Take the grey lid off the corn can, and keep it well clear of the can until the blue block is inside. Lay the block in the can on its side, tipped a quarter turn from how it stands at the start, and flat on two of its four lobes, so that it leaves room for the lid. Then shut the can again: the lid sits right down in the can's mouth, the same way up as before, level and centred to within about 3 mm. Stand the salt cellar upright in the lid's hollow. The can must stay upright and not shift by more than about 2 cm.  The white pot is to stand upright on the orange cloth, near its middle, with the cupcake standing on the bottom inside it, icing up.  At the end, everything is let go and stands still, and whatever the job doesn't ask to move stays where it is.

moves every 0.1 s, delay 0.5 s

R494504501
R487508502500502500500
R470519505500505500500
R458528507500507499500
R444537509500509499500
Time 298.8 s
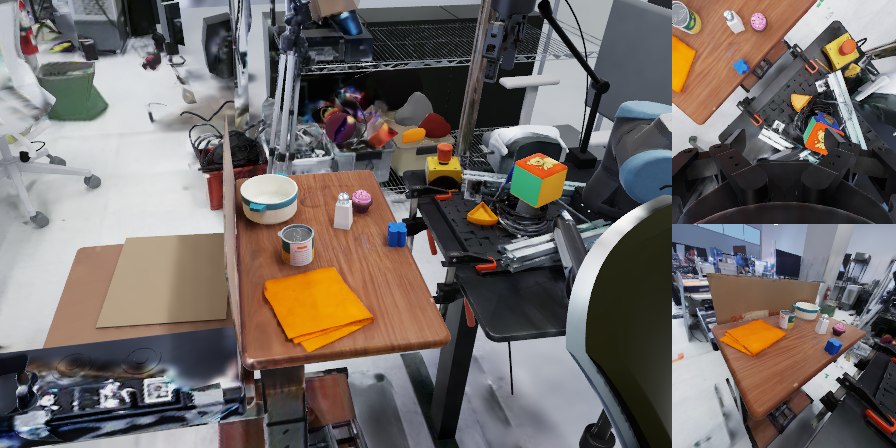C534 R575585494498600499556502583085

R440540510500509499500
R437541511500510499500
R438541511500510499500
R437541511500510499500
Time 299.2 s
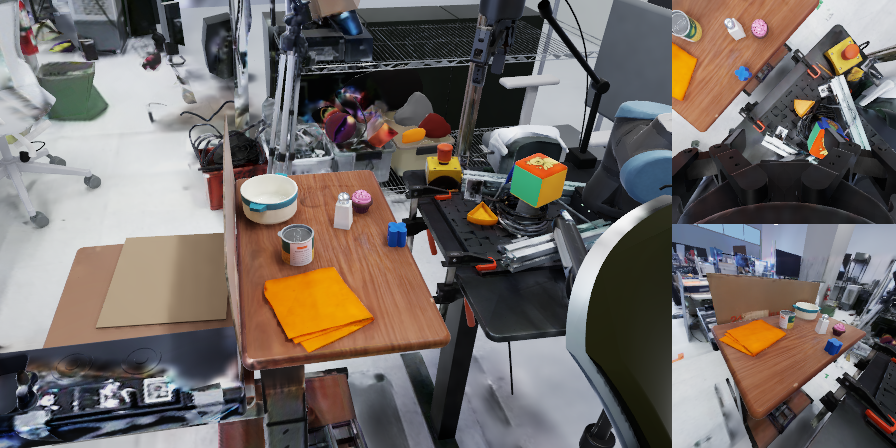C534 R568589495498600499559502581085

R437542510500510499500
R437541510500510499500
R437541510500510499500
R437541511500510499500
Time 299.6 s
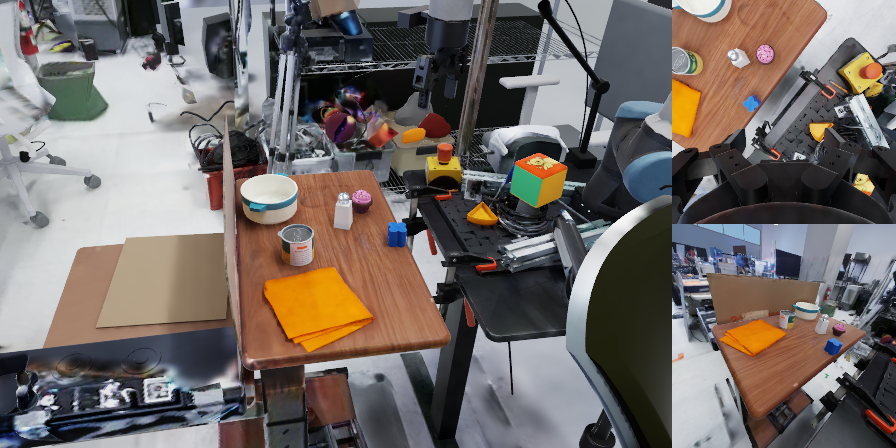C534 R546603499498600499568502574085

R437542511500510499500
R438542510501510499500
R438542510501509499500
R442540509500509499500
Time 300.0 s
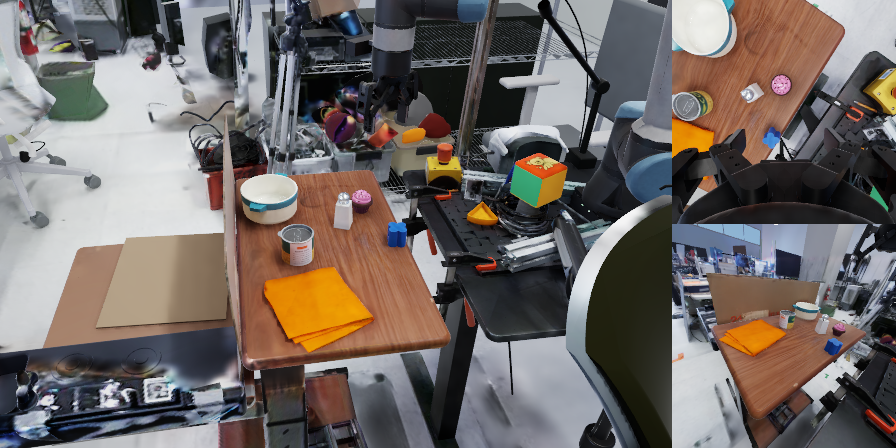C534 R523617502499600499577501564085

R446537509500508500500
R461527506500506500500
R474519504500504500500
R490510501
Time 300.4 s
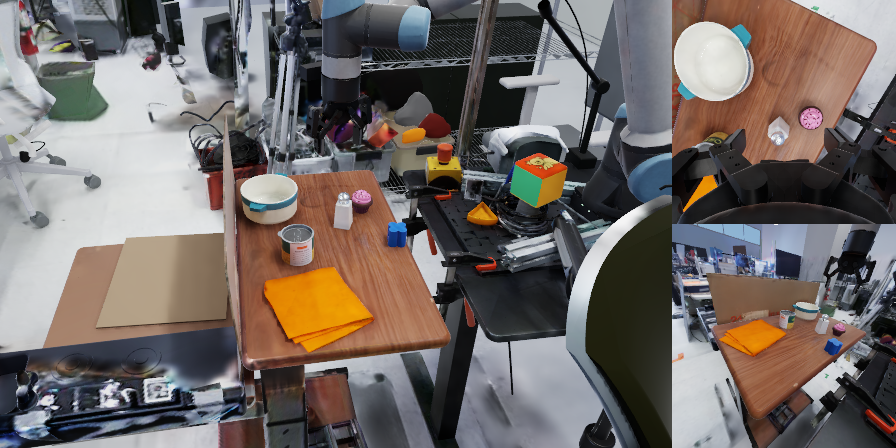C534 R500631506499600500584500554085

R497506500
R501503500
R501502499
R501502499
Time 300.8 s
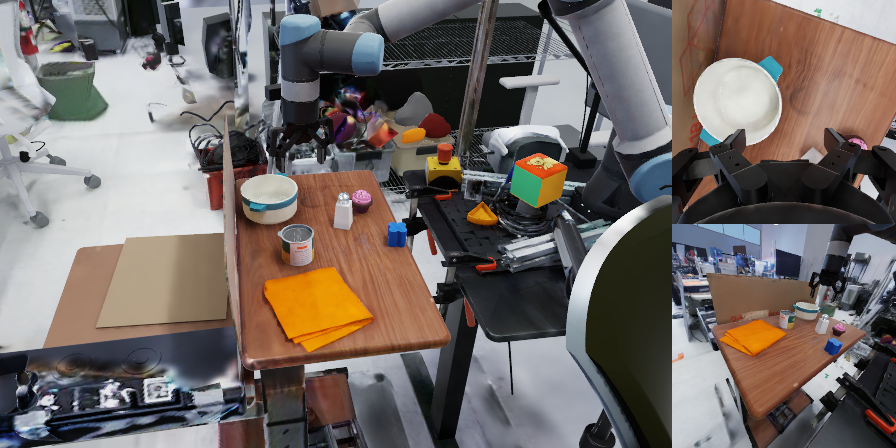C534 R482643509499600500589501546085

R501502500
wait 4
R499501503
R498502506
R496512512500500499460
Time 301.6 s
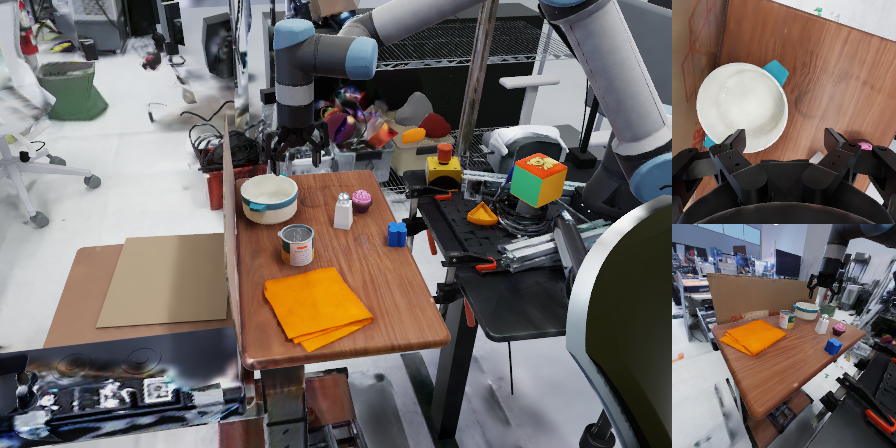C534 R480645509500600500589500545085

R496521515500500499460
R496527512500500500460
R498525505500500501470
R499519501500500500484
R500512501500500500495
R500505501
hold
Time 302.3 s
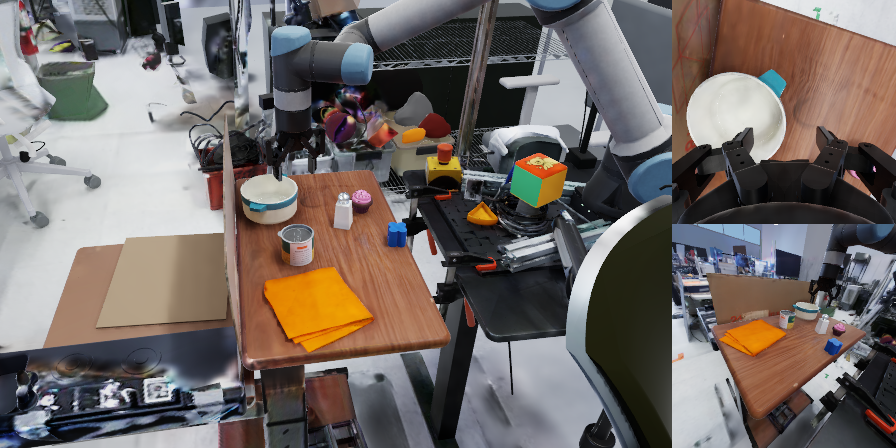C534 R479650513501600500589500545061

R499499500500500500462
R500499500500500500462
R500499500500500500463
R500499500500500500478
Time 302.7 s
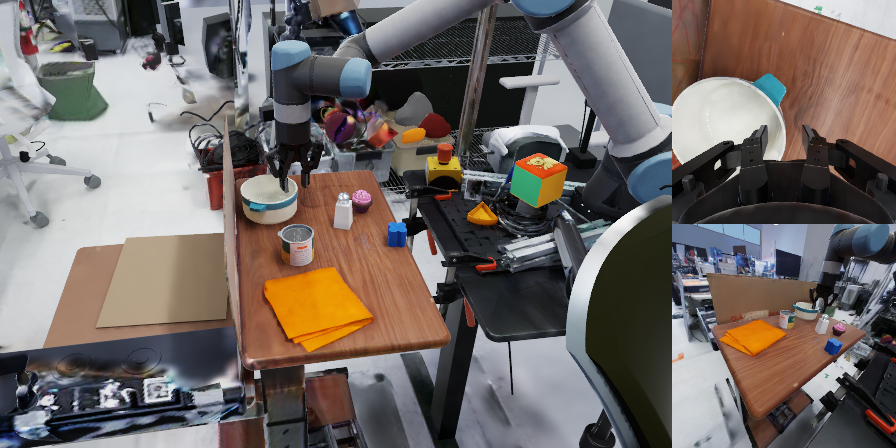C534 R479656514500600500589500545038

R499498500500500500492
R500499500500500500495
R500499500500500500495
R500499500500500500495
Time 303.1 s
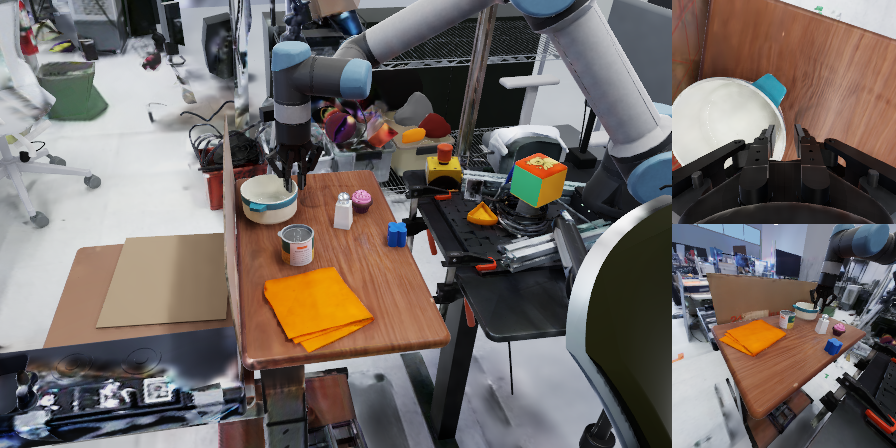C534 R479656514500600500589500545015

R500492500
R500485500
R500467496500499500495
R501453493500497501495
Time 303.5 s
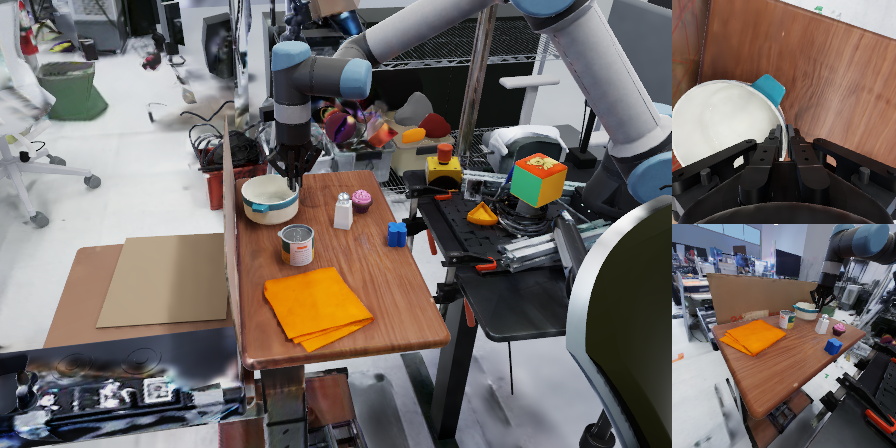C534 R479656514500600500589500545005

R505450473500490501495
R510459456500484501495
R514474436500478500495
R516485431500476500495
R517492426500474500495
